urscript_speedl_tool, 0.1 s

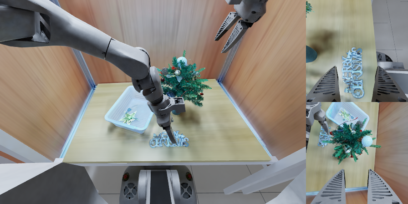R 292 199 549, -14 94 30, -15 -32 93, 67. L 97 551 342, 35 94 0, 0 0 -100, 113. Base. Head 0 45. Camera 679, -1 71 71, 100 1 0

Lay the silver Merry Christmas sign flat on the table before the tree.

speedl(in_tool([0.000, 0.000, 0.000, 0.00, 0.00, 0.00]), a=5) # right
rq_move(109) # right
speedl(in_tool([-0.001, -0.008, -0.008, 0.00, 0.00, 0.00]), a=5) # left
rq_move(12) # left
set_base([0.000, 0.000, 0.00])
set_head([0.00, 0.00])
